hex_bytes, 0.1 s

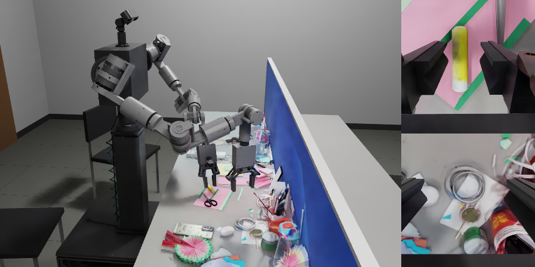R 179 757 1388, 0 100 1, 93 -1 36, 74. L 49 875 1647, 11 94 -33, -94 -1 -35, 33. Camera 917, 0 34 94, 100 0 0

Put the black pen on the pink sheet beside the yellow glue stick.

8008008008008008000007F975570C8058087EF8B6
